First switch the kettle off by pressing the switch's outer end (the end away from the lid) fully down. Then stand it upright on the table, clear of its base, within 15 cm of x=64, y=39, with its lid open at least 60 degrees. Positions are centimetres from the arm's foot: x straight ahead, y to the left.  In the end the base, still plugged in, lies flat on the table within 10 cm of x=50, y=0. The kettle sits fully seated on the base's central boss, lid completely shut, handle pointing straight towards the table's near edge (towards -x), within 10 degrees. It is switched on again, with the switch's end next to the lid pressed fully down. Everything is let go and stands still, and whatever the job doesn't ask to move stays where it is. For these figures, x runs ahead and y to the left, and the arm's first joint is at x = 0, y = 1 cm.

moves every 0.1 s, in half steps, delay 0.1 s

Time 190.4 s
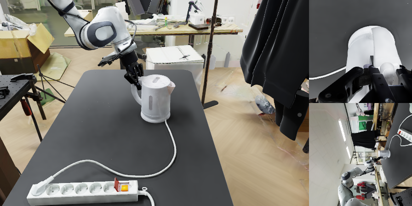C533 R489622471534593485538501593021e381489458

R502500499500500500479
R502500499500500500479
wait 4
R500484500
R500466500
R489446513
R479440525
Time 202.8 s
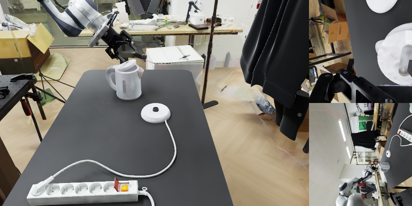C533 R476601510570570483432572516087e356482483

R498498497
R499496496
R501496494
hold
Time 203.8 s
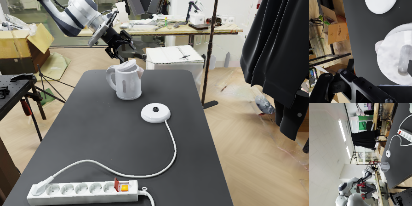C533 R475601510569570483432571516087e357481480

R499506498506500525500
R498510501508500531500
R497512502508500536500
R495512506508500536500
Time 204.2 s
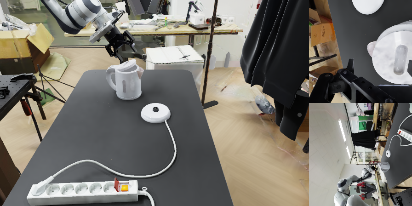C533 R474602510554583486419555520087e364478470

R492514506509500537500
R493512505509498537500
R495512503509498537500
R496514505511500539500
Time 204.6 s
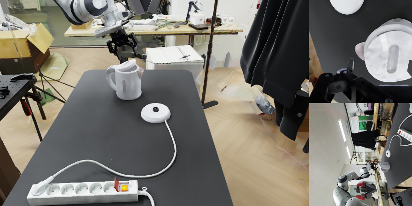C533 R473604510530595492408531522087e373479459

R496524508509500537500
R497532507510500535500
R494546509508500529500
R496550508507498524500
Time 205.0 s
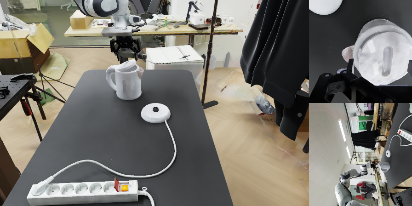C533 R471610510506600498403506524087e380485454

R487518509505498514500
R478486511
R464450511
R453442509
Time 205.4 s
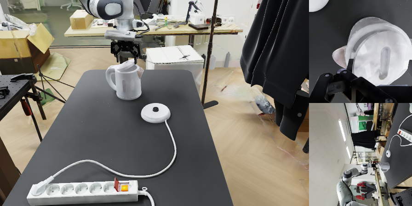C533 R468608512500600500403500523087e381485453

R444448510
R439458511
R454466511
R471468508
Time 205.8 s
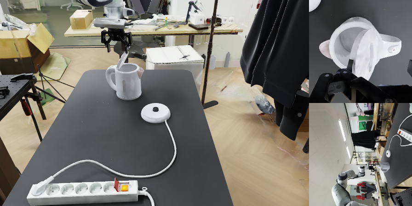C533 R457597514500600500403500523087e374475451

R510464490503508500500
R533462477503514500500
R549482458504522499490
R546508455506530498490
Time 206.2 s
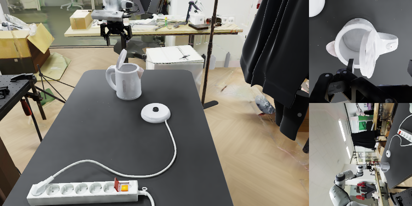C533 R462590510501600501406500533086e372472449

R529518472505522497492
R534516471505520497500
R539510465506528498500
R535512466506520498500
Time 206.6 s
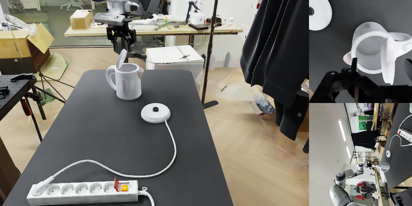C533 R470592502504600504414501551077e374473447

R534520469506520498491
R537524469505528497491
R537520466505522497493
R535528470505520497500
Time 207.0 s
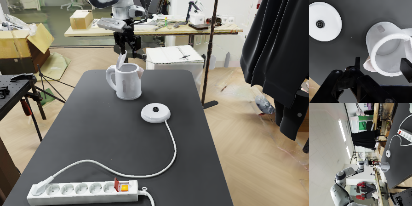C533 R477596493506600506423501564068e377476445

R535532470505526497500
R537534466502522496500
R537540469503520498490
R538542471505524497490
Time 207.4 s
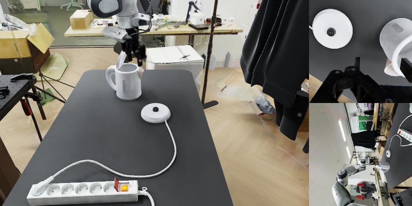C533 R483602487510599507435501576067e381480443

R539546465504524495492
R536552465504522495500
R534550471502522496500
R538556468502522496500
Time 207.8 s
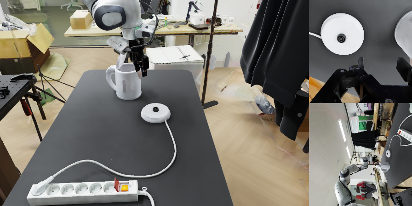C533 R490612480514599508449500586059e385487443

R525538480500514497500
R524538483500514497489
R527542476502518496489
R537562466502520496491
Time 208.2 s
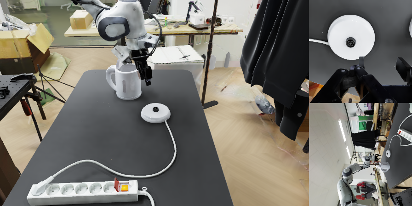C533 R496620474517598506460501592047e388494443

R525546477502514496500
R524530485500512497500
R521524485500514497500
R522538479500512497500
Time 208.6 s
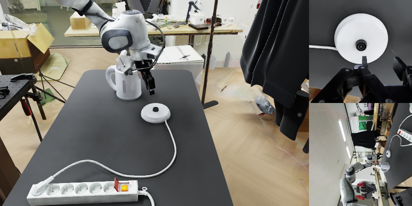C533 R501628470519598505471501596047e391502443

R518534484500510497500
R515522490502508499500
R511512492
R507514493502504499500
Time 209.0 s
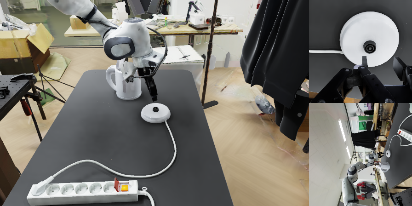C533 R503633467520598505476500597047e393507443

R507514493500504497500
R510514493500506497500
R510516493
R510514493500504500500
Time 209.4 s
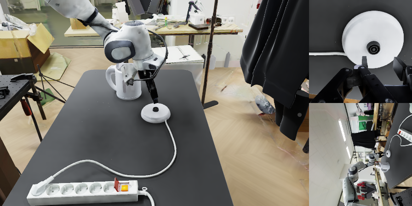C533 R505635465522598505479500598047e393509443

R507514495
R505508497
R502504499
hold
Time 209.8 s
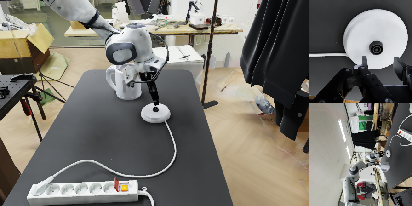C533 R505636465521598504480500598047e394511443

hold
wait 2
R500522500
R501540502
R503546500
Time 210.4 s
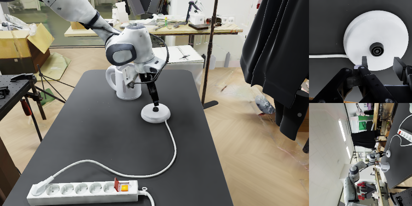C533 R505640465521598504480500598048e394514443

R504538502
R503524500
R504520502
R503512500499502498460
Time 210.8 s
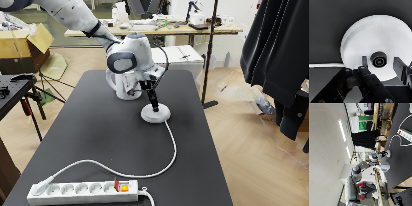C533 R505646465521598504480500598048e394519443

R503504500499502498460
R501500502500500500460
R500500500500500500465
R500500497500500500472
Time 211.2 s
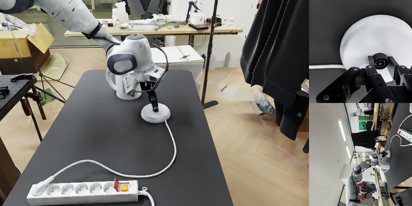C533 R505647465521598504481500598028e395520444

R500500500502500499472
R500500500502500499472
hold
hold
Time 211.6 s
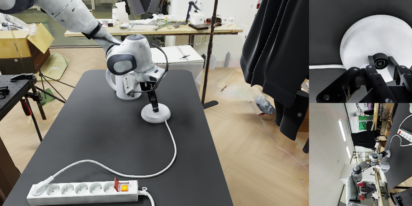C533 R505647465522597504481500598028e394520443

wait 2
R499482498
R499466498
R475458486500492500490
R450466474498484501490
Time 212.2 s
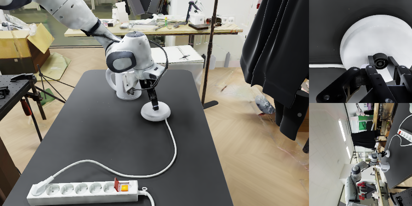C533 R504641464522598505478500598028e394515442

R455482475500488500490
R458490476502488499490
R452498473500482500490
R437498464499480498490
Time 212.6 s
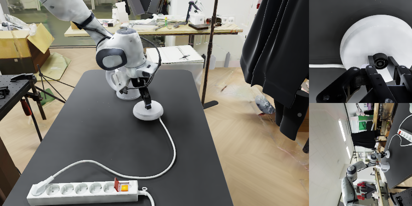C533 R493640459520598507467500595028e392503437

R440494464499480498490
R439496470502480499490
R440498467502482499490
R440496464502482499490
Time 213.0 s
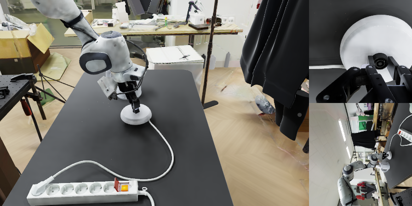C533 R480640451519598510454500589028e390495430

R440494467500480500490
R441494468500480500490
R443496464500482500490
R440498464502482499490
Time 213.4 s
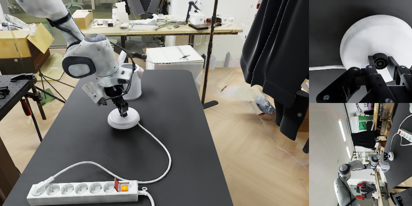C533 R467639444517598513441500581028e387489421

R441498466502480499490
R441496466500480497490
R446496469499482498490
R453496475500486500490
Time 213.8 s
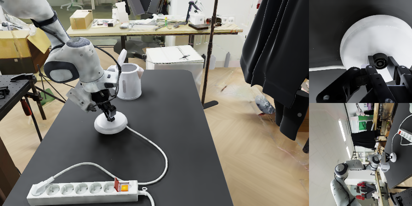C533 R455639437516597515430500572028e384485412

R468498483500490500490
R482508486500494500490
R486518490500494500490
R489522491
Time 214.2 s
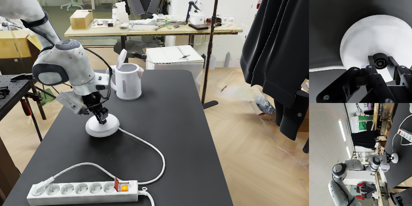C533 R449641434514598517426499567028e383484408

R493518490500496497490
R495510493
R498510497
R500514497
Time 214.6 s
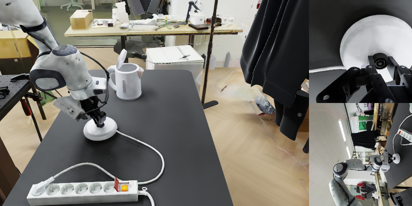C533 R447643433515597517425500566028e384487407

R503516498
R506518498
R506510498
R505506497
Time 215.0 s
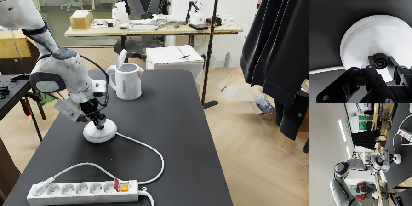C533 R447646433515597517425500566028e385488407

R505500497
R505500497
R505500497
R503500498
hold
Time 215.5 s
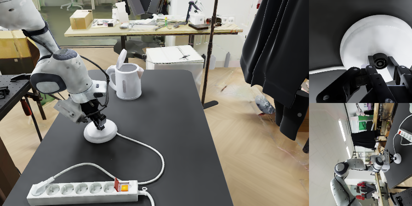C533 R447646433515597517425500566028e385489407

hold
hold
hold
hold
R500500500500500500516
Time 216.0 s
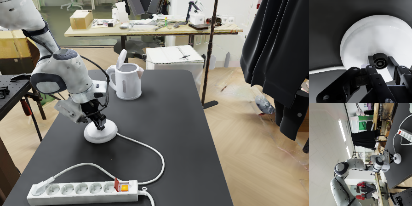C533 R447646433515597517425500566028e385489407

R500498500500500500516
R500498500500500500516
R500496500500500500509
R498480501500500500508
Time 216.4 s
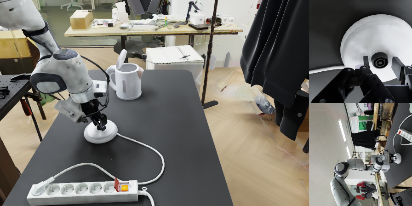C533 R447646433515597517425500566044e384487407

R498462501501500502507
R492436516501506502508
R486422529500512500500
R479440554500518500500
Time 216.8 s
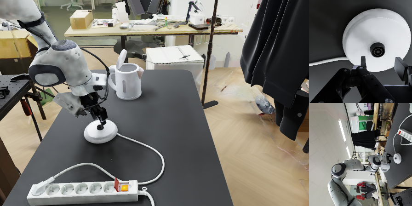C533 R447635435516597517428500569051e381481410

R477464565500522500500
R482482562500522497500
R483480559500522497500
R481476560499524498500
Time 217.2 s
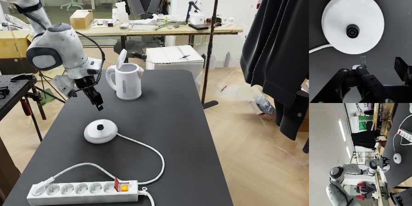C533 R443629449519597515440500580052e377473423

R481478560499524498500
R482478562500522497500
R482478557500522497500
R484478553499524498500
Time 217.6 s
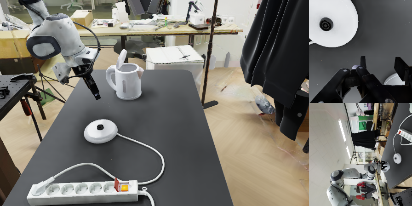C533 R440624462523597511455500589052e372469437

R480480561499524498500
R481480563500524500500
R483480556500522500500
R483478556499522498500
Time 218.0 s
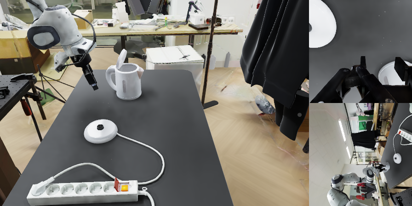C533 R437620476525596508471500596052e365467452

R482478562499524498500
R481480560499524498500
R487480558500524500500
R489480557499524498500
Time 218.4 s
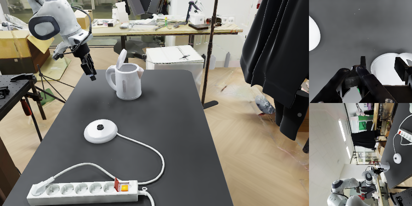C533 R433615489528596503488500599052e353466466

R490482559499522498500
R498490563499522498500
R512498558500524500500
R520498559498524501500
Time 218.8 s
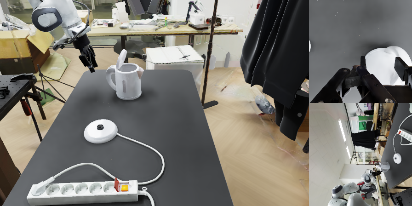C533 R433612503529596499505500600052e343468477

R520502552498520501500
R521506539497514500500
R520510525500510500500
R517508520500508500500
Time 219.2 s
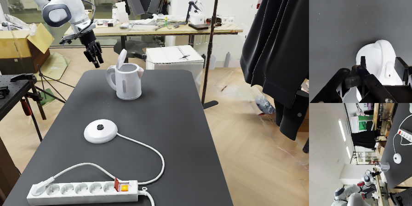C533 R437613512529596495517500599052e340474485

R511504519500508500500
R507504510
R506506508
R507504507501504502500
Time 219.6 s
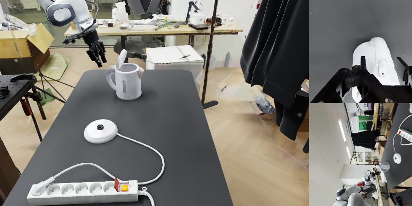C533 R439613515529595494520500598052e340477487

R510504510
R508506511498504501500
R507508510
R505506507498504501500
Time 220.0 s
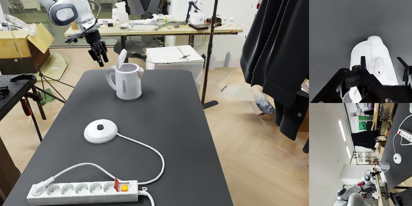C533 R441614518529596493522500597052e340478488

hold
hold
hold
hold
